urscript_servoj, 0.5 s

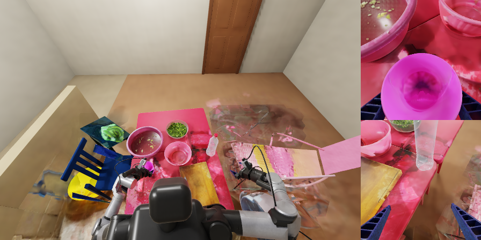R joints 48 -94 -17 -84 4 -45 -14, 339 -507 191, 69 42 -59, 51 -86 -1, 103. L joints -10 37 -7 -116 42 64 97, 437 192 96, 60 -37 -71, -52 -85 0, 91. Camera -47 -60 1240, 66 -5 -75, -9 -100 -2
servoj([0.8333, -1.6488, -0.2948, -1.4676, 0.0710, -0.7817, -0.2372]) # right
rq_move(0) # right
servoj([-0.1768, 0.6390, -0.1211, -2.0288, 0.7317, 1.1157, 1.6848]) # left
rq_move(31) # left

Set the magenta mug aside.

servoj([-0.1404, 0.6879, 0.0091, -1.8587, 0.7941, 1.0221, 1.7227]) # left
rq_move(78) # left
